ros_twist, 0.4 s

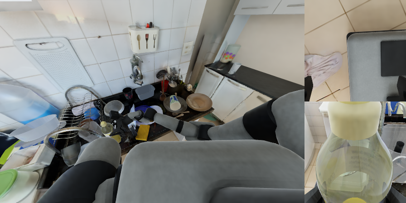R 288 313 151, -42 85 -31, 90 44 0, 58. L 183 207 -286, 31 -2 -95, -5 -100 0, 89. Base. Camera 62 59 609, 70 2 -72, -1 -100 -4

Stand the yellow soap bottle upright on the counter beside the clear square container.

right_twist: {linear: {x: -0.004, y: 0.002, z: -0.002}, angular: {x: 0.00, y: 0.00, z: 0.01}}
right_gripper: {position: 0.048}
left_twist: {linear: {x: 0.000, y: 0.000, z: 0.000}, angular: {x: 0.00, y: 0.00, z: 0.00}}
left_gripper: {position: 0.089}
cmd_vel: {linear: {x: 0.000, y: 0.000}, angular: {z: 0.000}}
